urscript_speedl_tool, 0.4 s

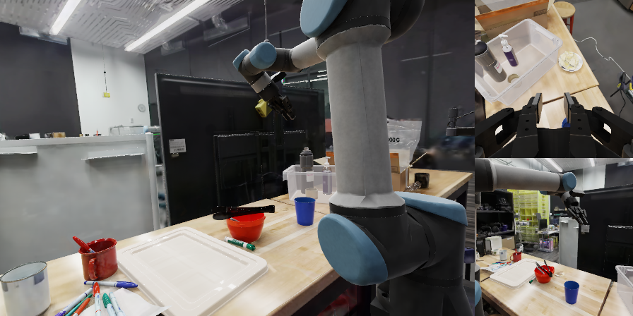R 213 -70 947, 64 74 21, 32 -1 -95, 28. Camera 361, 0 10 99, 100 4 0

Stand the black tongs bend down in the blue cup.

speedl(in_tool([-0.461, 0.036, 0.023, 0.02, -0.06, -0.02]), a=5)
rq_move(172)
